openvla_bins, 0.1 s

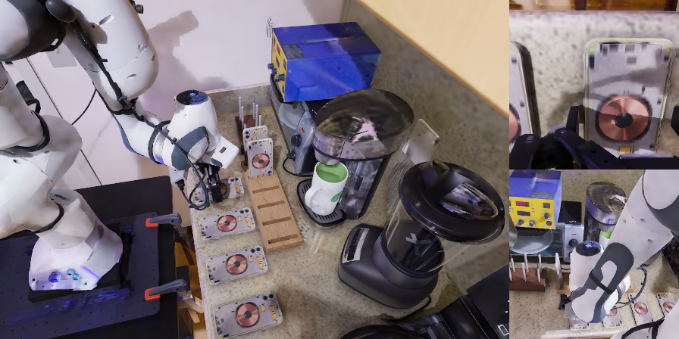R -117 60 936, 5 65 76, -25 -73 64, 84. Camera 749, 0 -66 -75

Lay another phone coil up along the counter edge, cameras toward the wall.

129 127 127 127 127 129 255
